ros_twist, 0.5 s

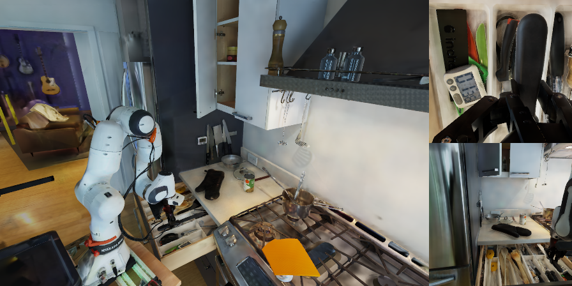R 331 23 -20, 0 0 -100, 34 94 0, 27. Camera -207 -775 867, 70 60 -38, 65 -76 0

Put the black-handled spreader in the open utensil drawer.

twist: {linear: {x: -0.002, y: -0.001, z: -0.005}, angular: {x: 0.00, y: 0.00, z: 0.00}}
gripper: {position: 0.000}
